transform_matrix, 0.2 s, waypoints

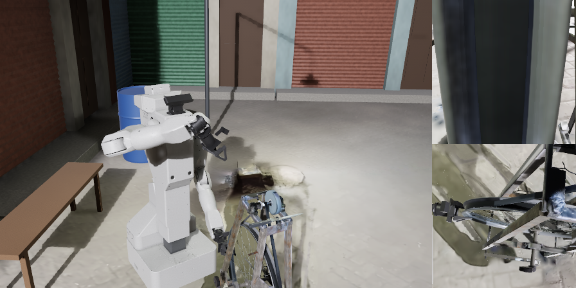R 636 -48 1163, 4 56 -83, 100 -7 0, 89. L 494 133 440, 98 -20 -1, -20 -98 0, 40. Base. Head 0 41. Camera 2045 -983 1840, -79 51 -34, 54 84 0
right matrix: 0.060 0.997 0.039 0.636 0.828 -0.071 0.557 -0.048 0.558 -0.001 -0.830 1.163; gripper: 0.089
left matrix: 0.011 -0.199 0.980 0.494 0.002 -0.980 -0.199 0.133 1.000 0.004 -0.011 0.440; gripper: 0.040
base: 0.000 0.000 0.000
head: 0.000 0.715

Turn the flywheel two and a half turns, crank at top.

right gripper: 0.090
left matrix: 0.062 -0.201 0.978 0.493 -0.011 -0.979 -0.201 0.134 0.998 0.002 -0.063 0.480; gripper: 0.033
